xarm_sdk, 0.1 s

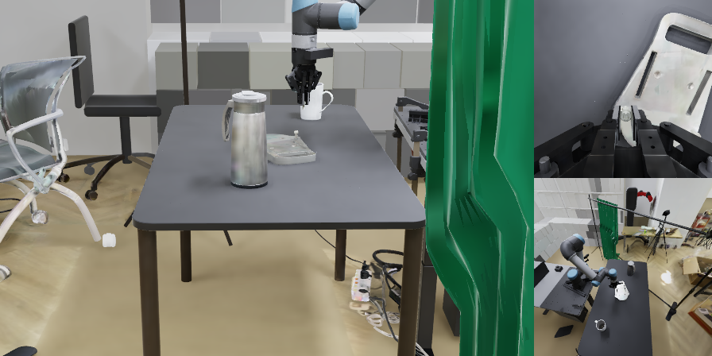R 480 38 153, -1 -1 -100, 72 69 -1, 12. Camera 418 2327 614, 7 -95 -30, -100 -8 1
arm.set_servo_cartesian([480.1, 37.6, 153.3, -179.3, 0.0, 133.8])
arm.set_gripper_position(116)

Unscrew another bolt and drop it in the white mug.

arm.set_servo_cartesian([480.4, 2.0, 181.6, -179.7, 0.3, 125.6])
arm.set_gripper_position(0)
